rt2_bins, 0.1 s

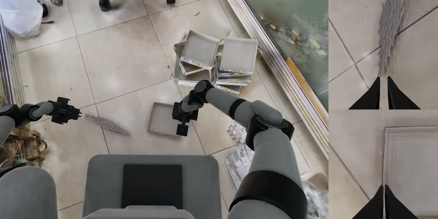R 355 -116 44, -21 1 -98, 17 99 -2, 2. L 362 335 83, 7 -50 -86, -96 20 -19, 10. Camera 123 -39 944, 30 1 -95, 2 -100 0

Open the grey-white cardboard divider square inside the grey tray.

0 128 128 126 128 128 128 252 128 128 128 128 128 128 227
